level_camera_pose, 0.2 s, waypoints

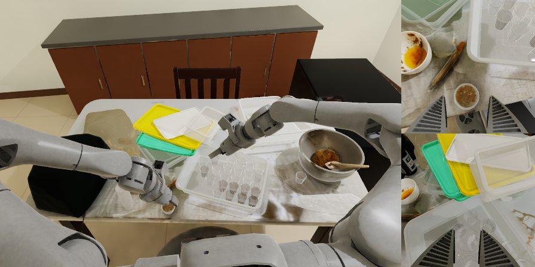R 40 771 707, -44 82 36, 73 9 68, 41. L -155 836 523, 9 94 33, 97 0 -25, 74. Camera 914, -2 68 73, 100 3 0
R510693427456582536573509568041 L461709381509594533597500475074

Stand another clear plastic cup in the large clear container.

R497693422457583536577512563041 L461709381509594533597500475075
